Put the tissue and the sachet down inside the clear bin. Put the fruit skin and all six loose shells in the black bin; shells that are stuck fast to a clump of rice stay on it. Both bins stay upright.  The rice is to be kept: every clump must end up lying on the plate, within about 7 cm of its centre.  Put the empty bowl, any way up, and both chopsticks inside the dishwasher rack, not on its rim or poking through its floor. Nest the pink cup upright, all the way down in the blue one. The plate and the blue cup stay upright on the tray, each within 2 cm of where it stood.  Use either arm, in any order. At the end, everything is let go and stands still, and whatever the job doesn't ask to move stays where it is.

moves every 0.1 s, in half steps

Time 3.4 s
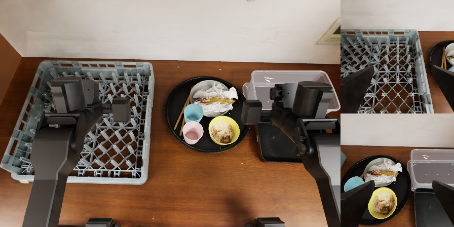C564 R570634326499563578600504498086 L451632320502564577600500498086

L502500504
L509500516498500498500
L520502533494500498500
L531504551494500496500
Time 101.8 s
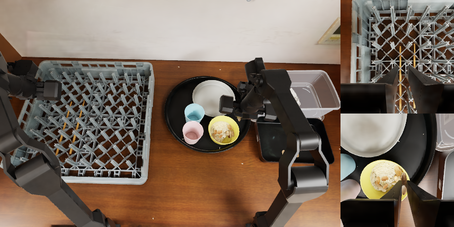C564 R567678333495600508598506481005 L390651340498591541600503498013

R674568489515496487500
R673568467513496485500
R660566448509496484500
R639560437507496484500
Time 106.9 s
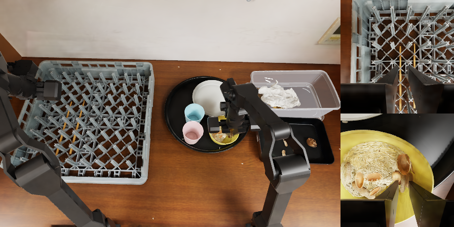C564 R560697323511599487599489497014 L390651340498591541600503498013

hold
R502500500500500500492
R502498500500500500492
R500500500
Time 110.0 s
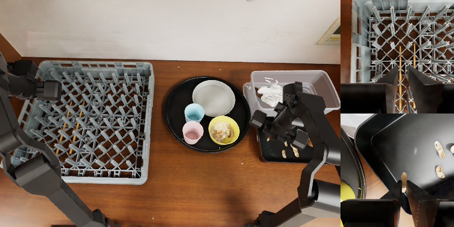C564 R595690316502600499579497439005 L390651340498591541600503498013

R571566442502544504500
R542542460502528504500
R515516485502512502500
R504502498
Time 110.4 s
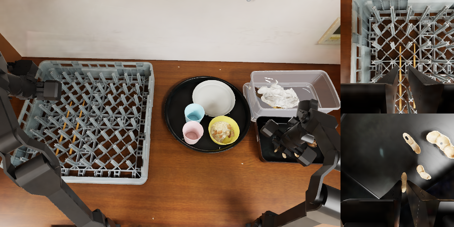C564 R602697309501600500567499426005 L390651340498591541600503498013

hold
hold
hold
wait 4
R500500500500500500511
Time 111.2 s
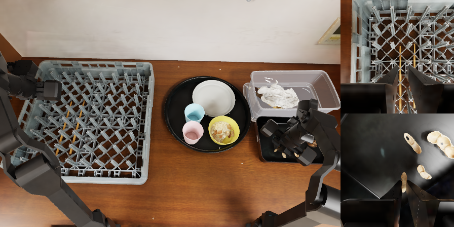C564 R602697309501600500568499426007 L390651340498591541600503498013

R500500500500500500511
R500474500500500500506
R500446498
R500448500500500500516
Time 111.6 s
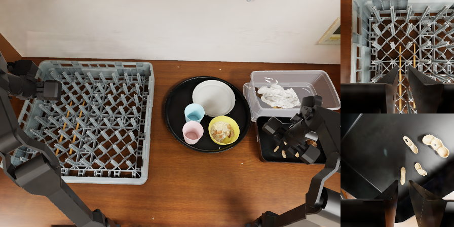C564 R603691309501600500567500426020 L390651340498591541600503498013

R500466498498500500517
R500484502500500500507
R500494500
hold
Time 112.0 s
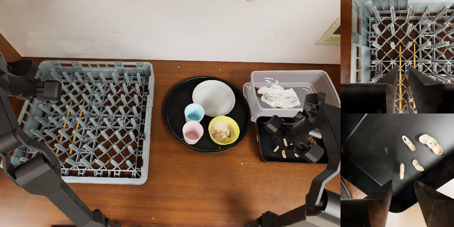C564 R603688309500600500567499426032 L390651340498591541600503498013

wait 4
R494502504
R481498517500504498500
R458496532500506498500
R434494545502510498500
R416496550502514498500
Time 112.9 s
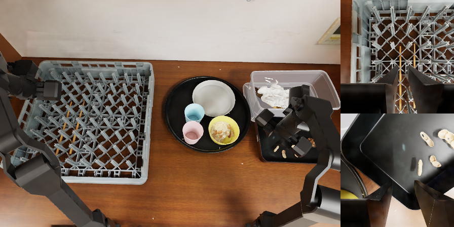C564 R593687316502600500564499423032 L390651340498591541600503498013

R402496551502516498500
R390496548502516498500
R384494542502516500500
R381494532502516500500
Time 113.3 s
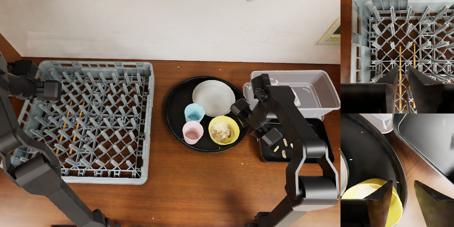C564 R571686325505600501555498416032 L390651340498591541600503498013

R389496524504514498500
R403498513504512500500
R426498506502510500500
R456498504502506500500
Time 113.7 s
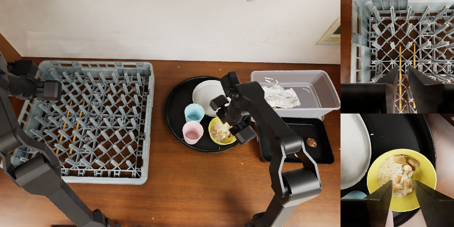C564 R554686327506600502548499412032 L390651340498591541600503498013

R482500501
hold
hold
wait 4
R515524513500502500500
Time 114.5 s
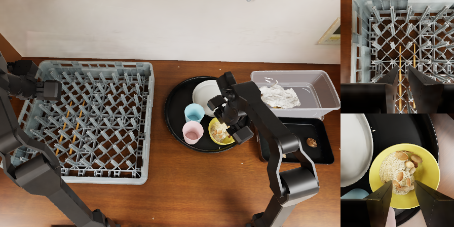C564 R553686328507600502548499412032 L390651340498591541600503498013

R542570534498504500500
R550584537498506500500
R529548521
R504512506
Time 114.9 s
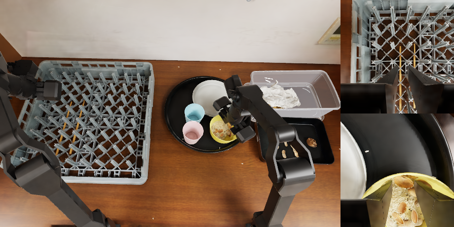C564 R560698333506600501545498411032 L390651340498591541600503498013

hold
hold
hold
hold
hold
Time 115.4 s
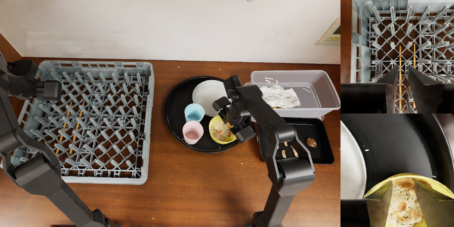C564 R559698332506600501545498411032 L390651340498591541600503498013

R500500500500500500486
R500500500500500500486
R502502500500500500493
R502502500500500500494
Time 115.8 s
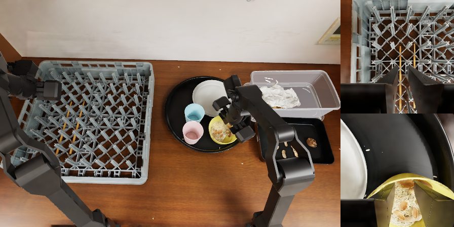C564 R559698333506600502545499411024 L390651340498591541600503498013

R500500500500500500494
R500500498500500500494
R500464500500500500504
R500432498
R500410500
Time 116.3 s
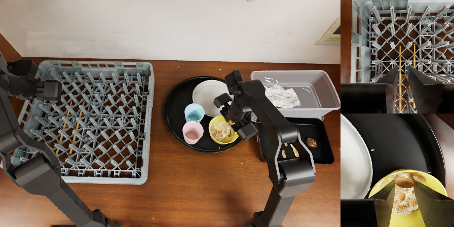C564 R559690333506600501545498411024 L390651340498591541600503498013

R500410498
R500446500
R500478500
hold
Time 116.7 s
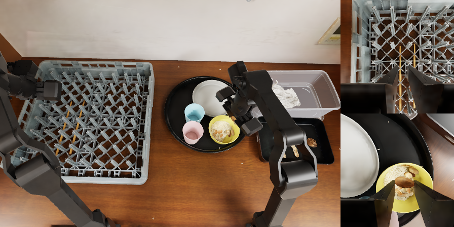C564 R559681333506600501545498411024 L390651340498591541600503498013

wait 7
R508498502
R534500504502498500500
R570506502504498500500
R604508501506496500500
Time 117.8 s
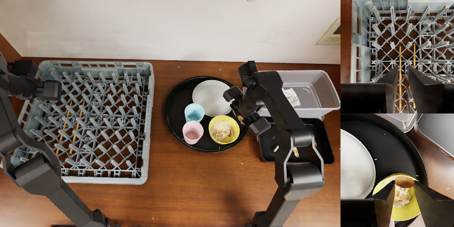C564 R569681334506600503546500411024 L390651340498591541600503498013

R626510494508496500500
R641510483510494497500
R649512468510494495500
R650510456510494493500
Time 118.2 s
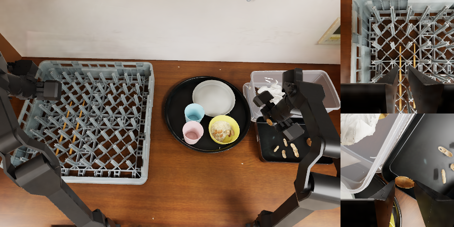C564 R597683329507599511549506413024 L390651340498591541600503498013

R639510447508494492500
R621512442505496490500
R597510445506496492500
R572508454504496494500
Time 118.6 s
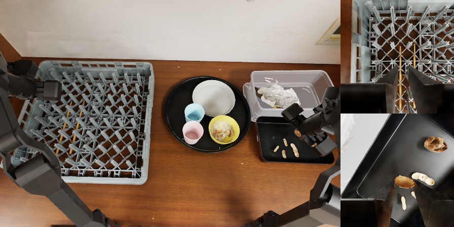C564 R620685319511598516552508415024 L390651340498591541600503498013

R545504470
R517502487
hold
hold
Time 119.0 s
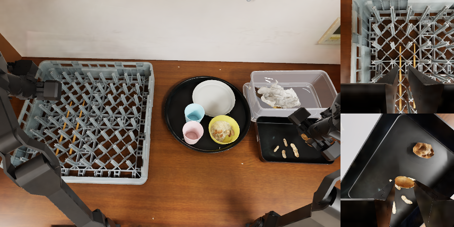C564 R623685316511598517553508416024 L390651340498591541600503498013

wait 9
R500522500
R500564502
R502578500
R500546500
